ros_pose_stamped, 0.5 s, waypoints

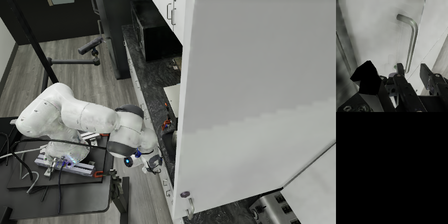R 402 166 -109, 42 56 -71, -78 -18 -60, 30. Camera 438 -577 1162, 5 66 -75, 100 -8 0
pose: {position: {x: 0.4023, y: 0.1664, z: -0.1087}, orientation: {x: -0.767, y: 0.518, z: -0.019, w: 0.379}}
gripper: {position: 0.0301}

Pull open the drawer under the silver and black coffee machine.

pose: {position: {x: 0.4146, y: 0.1816, z: -0.1382}, orientation: {x: -0.764, y: 0.526, z: -0.024, w: 0.372}}
